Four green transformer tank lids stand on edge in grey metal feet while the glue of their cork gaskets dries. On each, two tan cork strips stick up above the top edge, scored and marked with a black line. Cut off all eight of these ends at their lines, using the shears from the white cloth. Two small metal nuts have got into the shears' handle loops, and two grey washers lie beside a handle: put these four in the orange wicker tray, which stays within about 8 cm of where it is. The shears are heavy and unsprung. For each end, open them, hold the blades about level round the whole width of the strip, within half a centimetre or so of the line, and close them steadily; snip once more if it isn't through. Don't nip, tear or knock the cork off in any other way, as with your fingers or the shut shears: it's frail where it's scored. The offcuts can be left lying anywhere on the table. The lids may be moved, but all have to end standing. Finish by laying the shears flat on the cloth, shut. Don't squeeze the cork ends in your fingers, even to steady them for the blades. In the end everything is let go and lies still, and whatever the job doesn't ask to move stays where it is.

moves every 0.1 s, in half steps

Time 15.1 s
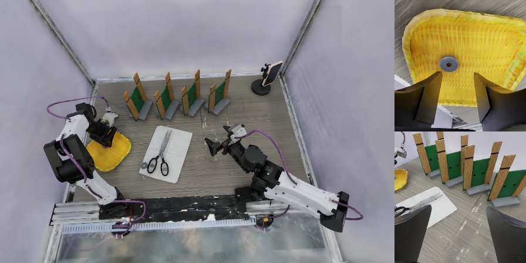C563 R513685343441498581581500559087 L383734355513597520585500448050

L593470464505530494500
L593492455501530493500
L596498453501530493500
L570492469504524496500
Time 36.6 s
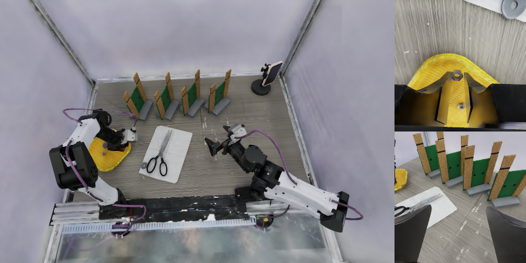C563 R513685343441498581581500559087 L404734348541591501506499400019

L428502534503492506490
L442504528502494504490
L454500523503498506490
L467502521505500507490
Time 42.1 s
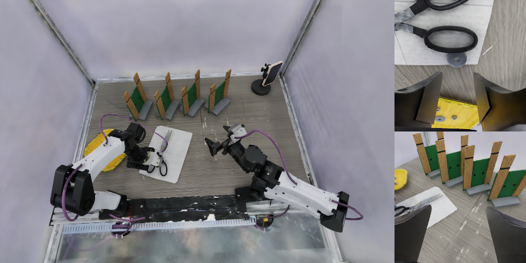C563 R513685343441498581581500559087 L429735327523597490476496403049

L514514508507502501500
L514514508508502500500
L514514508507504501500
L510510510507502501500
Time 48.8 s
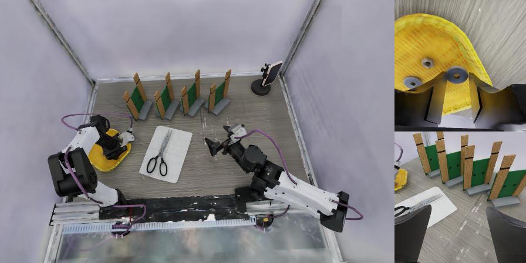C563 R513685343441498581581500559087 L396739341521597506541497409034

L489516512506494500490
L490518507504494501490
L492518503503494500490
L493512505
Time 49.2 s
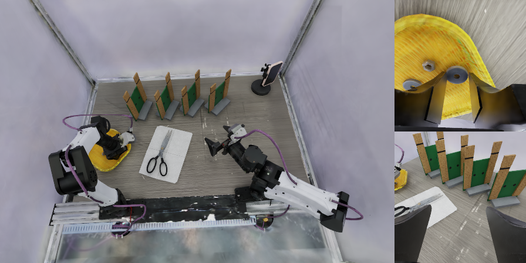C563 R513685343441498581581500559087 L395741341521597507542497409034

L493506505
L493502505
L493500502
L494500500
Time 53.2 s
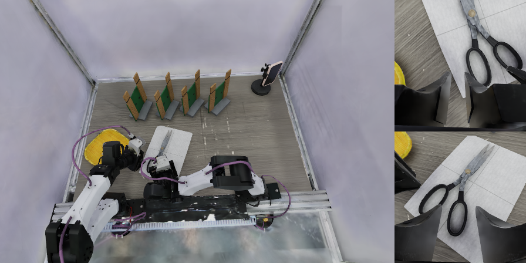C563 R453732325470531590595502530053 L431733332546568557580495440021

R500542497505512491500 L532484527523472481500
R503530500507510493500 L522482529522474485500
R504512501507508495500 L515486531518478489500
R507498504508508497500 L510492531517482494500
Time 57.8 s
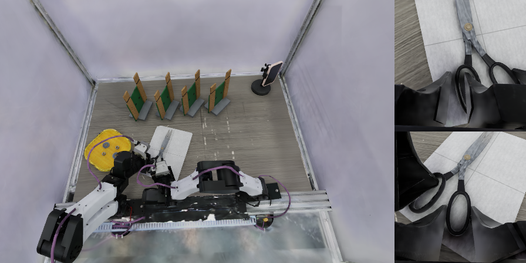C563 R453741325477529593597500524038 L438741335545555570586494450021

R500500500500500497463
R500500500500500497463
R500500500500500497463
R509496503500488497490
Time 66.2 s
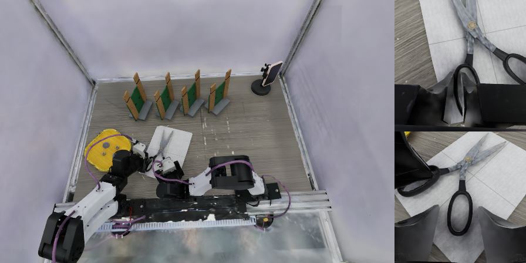C563 R457738325457529586589499545062 L437740336544556570587494451010

R498496517 L503472503
R498496514 L503478497
R497490509 L501482490
R497484506 L500484489493500502492
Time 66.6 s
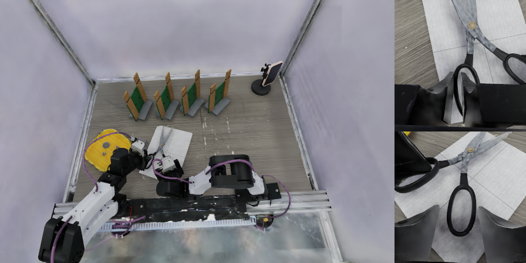C563 R457738327458529586589499545062 L437735337544554572587495451010

R499484504 L501488487493500502492
R499484504 L501494490
R499484504 L500504489
R499484504 L501508487493502499492
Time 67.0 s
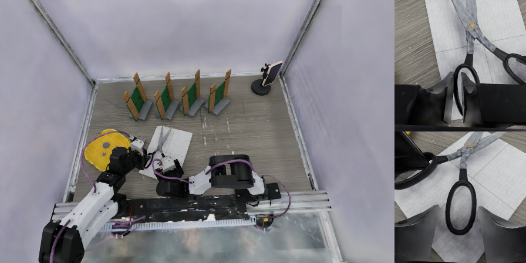C563 R457738327458529586589498545062 L437733337543555572587495452010

R499484504 L501506490
R499484504 L503504491
R496482504 L505502491
R496482502 L505500494
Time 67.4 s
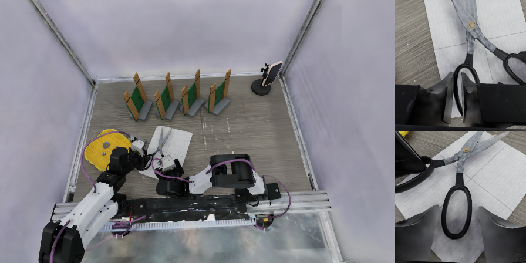C563 R457737327458530586589498545062 L436734336543556571587494452010

R494488500 L506498497
R499496499 L504498498
hold
hold
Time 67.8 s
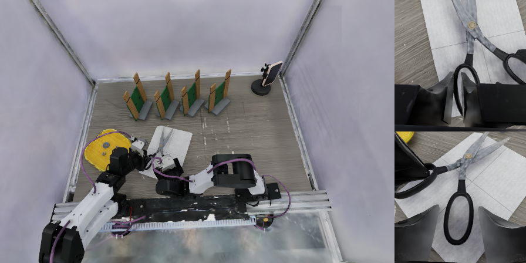C563 R457735327458529586590499545062 L437734336545556569586493450010

hold
hold
hold
hold
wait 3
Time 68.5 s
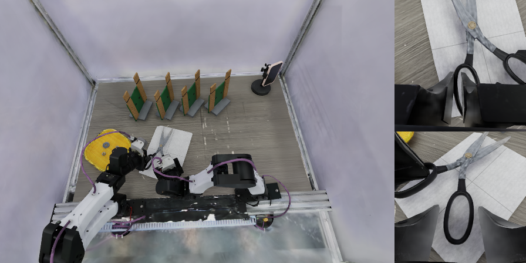C563 R457735327458529586590499545062 L437734336545556570586493450010

R498474514504504501490 L493480493494508503492
R494446527509506503490 L484460485489516503492
R483414530510508507510 L473432494490518505492
R473386529512508514517 L470418500494518503492
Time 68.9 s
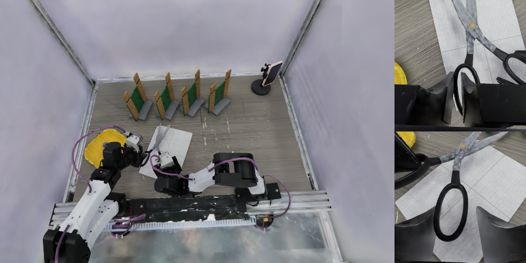C563 R455730330458527586590500544062 L433724338545556569586493450010

R471384525512508511514 L474422495493520502492
R477398525512508505500 L477432490487522502492
R480406528508510500500 L477440490483520501492
R478406529506512497500 L477440492483520501492
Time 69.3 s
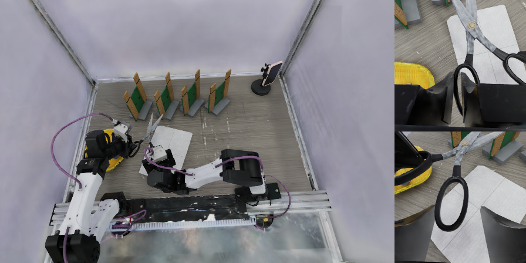C563 R448714332457522588590504543069 L426707343545555570585497448010

R476402526504512501500 L480442495487518499492
R475400524503510503500 L484444496489516498492
R484420520503510503500 L491462495490514496492
R491438519501510501500 L498476493488514495492
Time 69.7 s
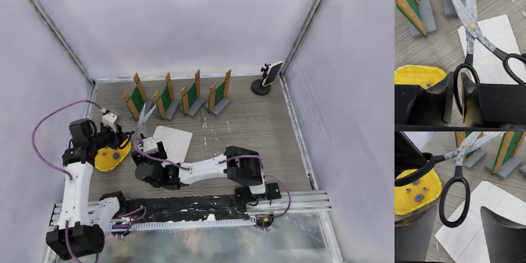C563 R441700334458519589591508541069 L420694347545555571585500447010

R501464514503508500500 L507500487487512493492
R508484512503508497500 L515516481486512492492
R512498511503506497500 L519524479486512492492
R512498511503506497500 L519524479486510492492
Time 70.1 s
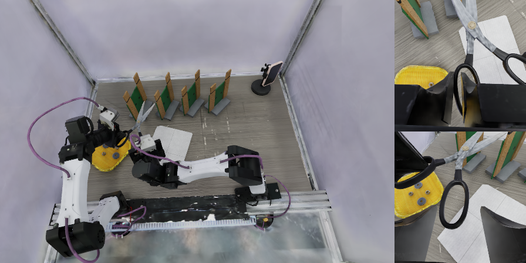C563 R440697335459519589591508541069 L419693347546556570584500445010

R510496510501506499500 L518522481487510493492
R510498510501506499500 L518520484488508492492
R509498508501506499500 L516518485490508493492
R506496505 L512514490493506496492
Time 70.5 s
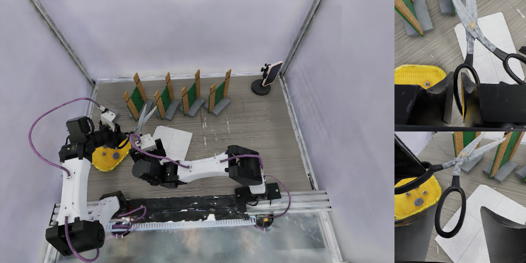C563 R441697336461519590592506539069 L420694346548557566582496444010

R503496503 L508510491496504496492
R500496500 L505508494
R499496501 L503506497
R497494500 L501506499
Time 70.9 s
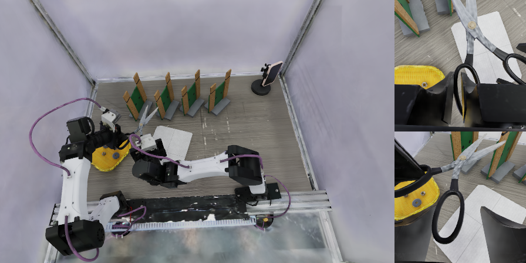C563 R442697336462519590592506538069 L421694345550557565581494442010

R497496500 L501506499
R499496499 L500506497
L499506499
L499506499
L499506499
L499506499
L499506499
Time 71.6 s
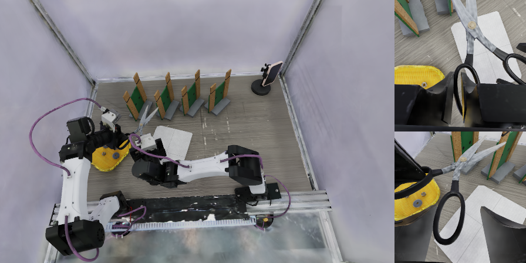C563 R442697336462519590592506538069 L421695345550557565581494442010

L500506500
hold
hold
hold
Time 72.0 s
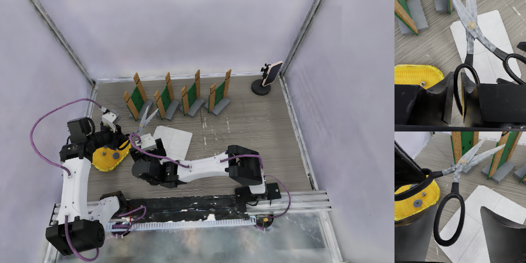C563 R442697336462519590592506538069 L421695345550557564581493442010

hold
R514502526500504500482 L505496530503498500492
R526504554500508500482 L512496558504494501492
R535506574500512500486 L514494579506492500492
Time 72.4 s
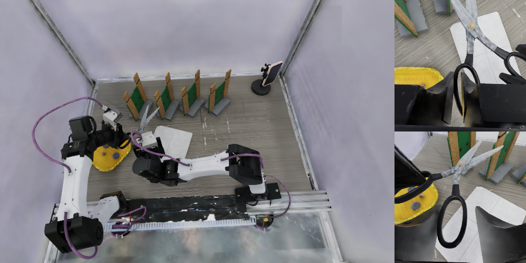C563 R444696340465519592594507535052 L423697347552557563581492442010

R541510585501516499500 L518492590506492503492
R535516577501512496500 L512484590509490503492
R525520561500508494500 L509474585510490504492
R520522552500506494500 L507462580514490505492
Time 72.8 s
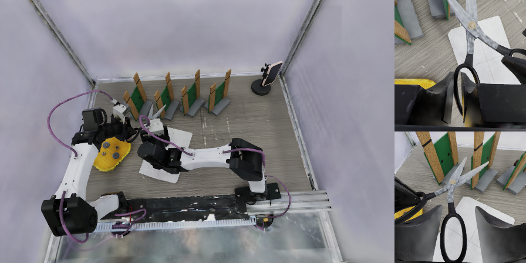C563 R450695353474518595597508525052 L427702356553560560580488442010

R516524542500504494500 L506454573517492505492
R510524534500502494500 L504454566517492505492
R505526527498500493500 L501458558514492505492
R502528521498498493500 L499460554514492505492
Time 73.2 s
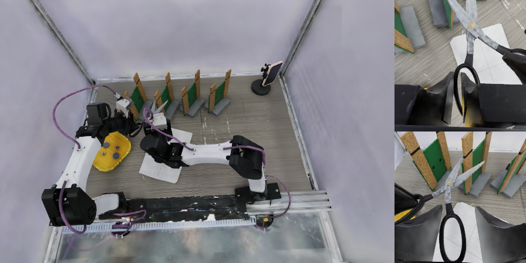C563 R453695359479517596598509520052 L429701362553560560580488441010

R498528514498498493500 L496460545514492505492
R496528513498498493500 L496458543514492505492
R496528513498498493500 L497458541514494505492
R498528517498498493500 L500456544514494505492
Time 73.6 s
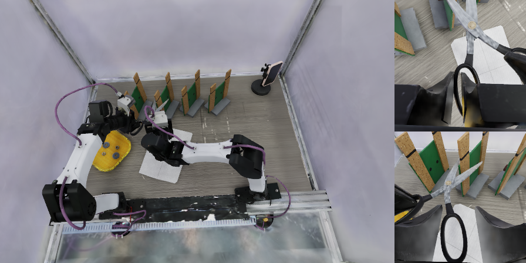C563 R454695361480517596598509518052 L430702364553560560580488442010

R498528520498498493500 L500458544514494505492
R496528516498498493500 L497460541514494505492
R492528509498496493500 L496458537514494505492
R487528502498494493500 L494458533514494505492
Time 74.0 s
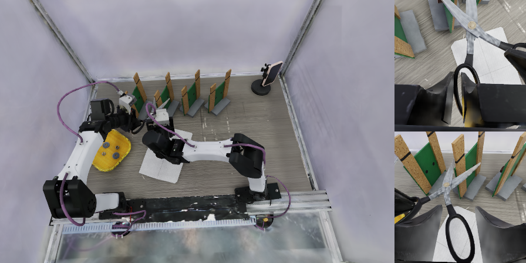C563 R455695363482517597598508517052 L431702366553561559580488441010

R486528501498494493500 L493456531516494504492
R486528501498494493500 L493458529516494504492
R486528501498494493500 L493458529514494505492
R487528502498494493500 L494462527513494504492
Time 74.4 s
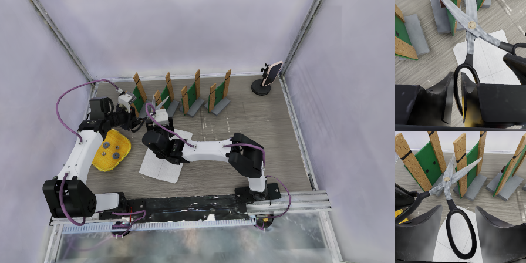C563 R454696363481518597598507518052 L430699368552559562581490442010

R492524500498496496500 L495472520510494504492
R496516502 L496490510504496501492
R500506500 L497504500
R503504500 L499506499
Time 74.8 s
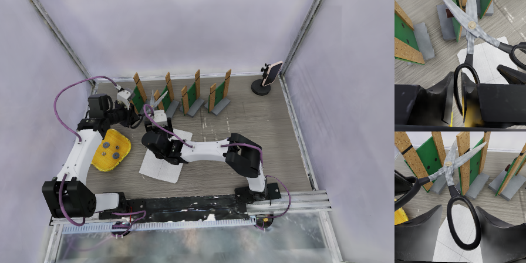C563 R453698363479518596598506520052 L430696370550557565582493443010

R503504500 L499506499
R504504498 L499504499
R506506500 L499504499
R504506498 L500504497
R503504500 L500504497
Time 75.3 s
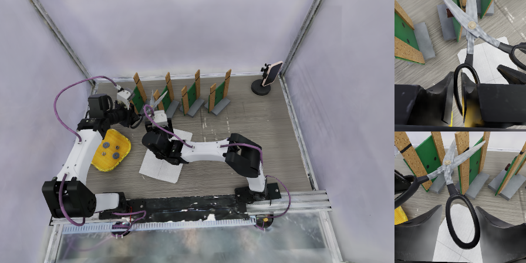C563 R453698363480519596598506520052 L430696370550557565582493443010

L500504497
L500504497
L500504497
R488496489499500504500 L500504497
R475496480497500509500 L500504497
R461496477497498509500 L500504497
R454492479499498510500 L500504497
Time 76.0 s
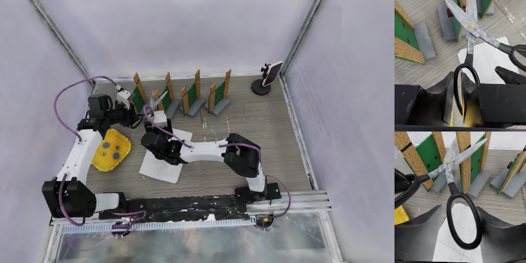C563 R452699363479519596598508519052 L430696370550557565582493443010

R461488480499498507500 L500504497
R467484483499500507500 L500504497
R471482487 L500504497
R468482490502500504500 L500504497
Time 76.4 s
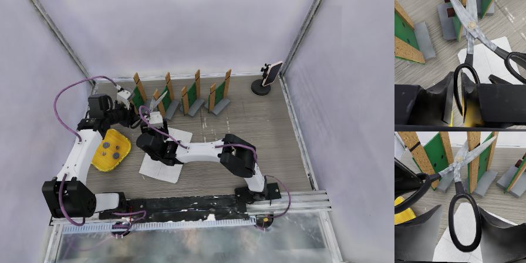C563 R448700362479520596598509520052 L430696370550557565582493443010

R468484487 L500504497
R468482484 L500504497
R465478481500496506500 L501504499
R465476481500494506500 L503502497
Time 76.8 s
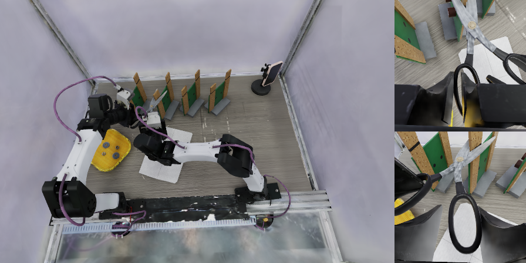C563 R447700362481520596598507518052 L429696370549557565582493444010

R461472480500494508500 L503502497
R460470479500492511500 L503502497
R460470479501492514500 L503502497
R461468480501490514500 L503502497
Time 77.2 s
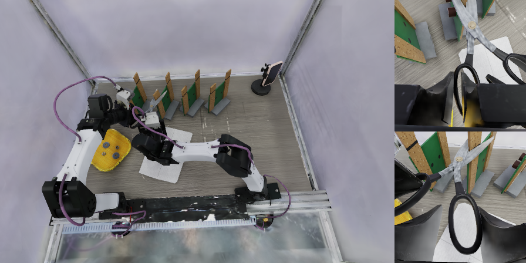C563 R447700363483520597599505516052 L429696370549558565582493444010

R461468480499490516500 L503502497
R461470480499490516500 L503502497
R461468480499490516500 L503502497
R464470480501490514500 L503502497
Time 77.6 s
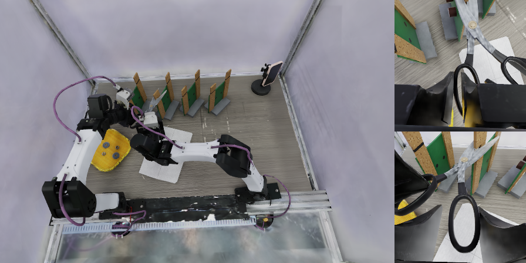C563 R443698361480520596598508519052 L429696370549557565582493444010

R475480485500494511500 L506504497
R497498497 L504502498
L506494503
R507502504 L503494503
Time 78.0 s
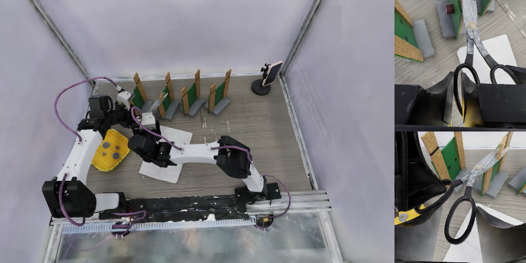C563 R440695359475518595596514523052 L430697369550559564582492443010

R513506507501504496500 L499494504
R514508508500504494500 L499494504
R513508507500504494500 L499496504
R513508507500504494500 L499496504
R512508505500504494500 L499496504
R511508502500504494500 L499496504
